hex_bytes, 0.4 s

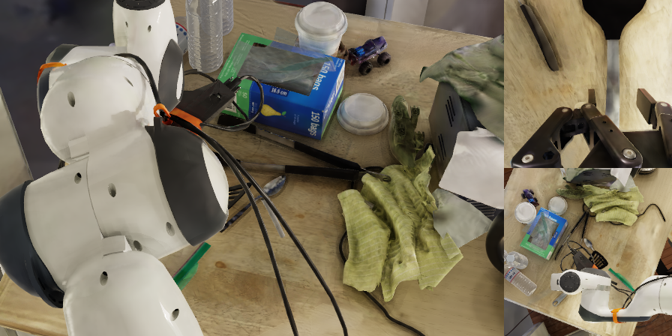R -146 1099 874, 0 100 -3, -63 -2 -78, 49. Camera 1134, 0 79 62, 100 0 0

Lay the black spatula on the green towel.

82C824888800800800731
